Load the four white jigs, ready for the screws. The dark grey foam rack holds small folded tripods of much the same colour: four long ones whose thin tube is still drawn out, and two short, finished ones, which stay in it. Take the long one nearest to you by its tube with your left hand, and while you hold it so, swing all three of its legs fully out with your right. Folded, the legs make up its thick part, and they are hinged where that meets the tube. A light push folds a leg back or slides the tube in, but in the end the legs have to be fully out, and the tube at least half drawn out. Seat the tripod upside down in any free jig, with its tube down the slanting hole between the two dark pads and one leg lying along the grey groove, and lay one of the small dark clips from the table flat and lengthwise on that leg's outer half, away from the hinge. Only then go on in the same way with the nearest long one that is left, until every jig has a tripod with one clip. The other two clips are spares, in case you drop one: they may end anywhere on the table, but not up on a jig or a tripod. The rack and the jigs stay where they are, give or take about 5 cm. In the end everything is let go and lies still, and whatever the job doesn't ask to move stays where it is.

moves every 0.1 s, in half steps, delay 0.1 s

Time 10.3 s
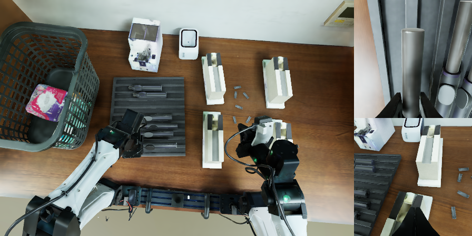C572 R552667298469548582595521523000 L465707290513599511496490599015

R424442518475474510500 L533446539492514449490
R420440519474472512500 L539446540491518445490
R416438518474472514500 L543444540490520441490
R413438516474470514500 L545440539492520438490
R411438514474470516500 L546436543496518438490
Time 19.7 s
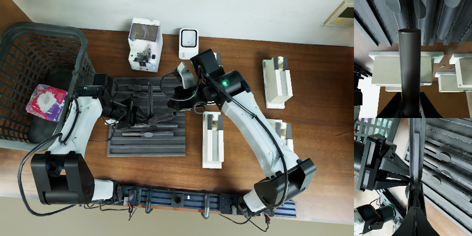C572 R495663313431572502569566530000 L475688307570571495505502600015

R508512464
R502506463
R497510466502502500514
R491518471500502500507
R479532471500502498516
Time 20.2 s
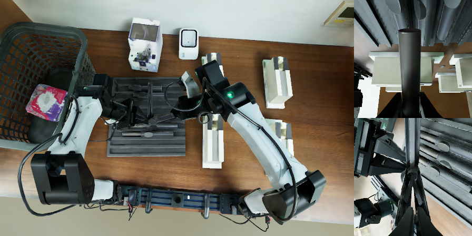C572 R498665307430571503568566531008 L475689307570572494506502600015

R471544470498502498511
R465550469497502496530
R463554472495504497523
R458556477497504496533
R456556481497504496523
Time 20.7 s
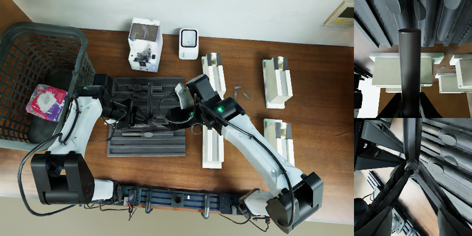C572 R492675301430571503568566532052 L475689307569572494506502600015

R455554485497504496533
R454556491495504497523
R451562496493504495524
R447572500491504493514
R461564498490504491507
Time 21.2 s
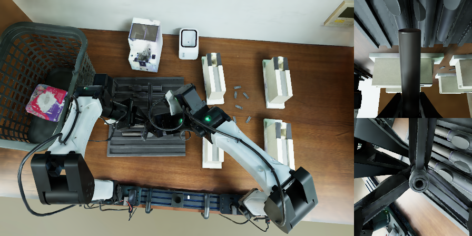C572 R483681301428569504566567534098 L475689307569572495506502600015

R479548497490504491500 L502498502
R487538496492504491500 L504496501
R487538496494502491500 L506496501
R517508493494502491500 L506496501
R547478492494502491500 L506496499
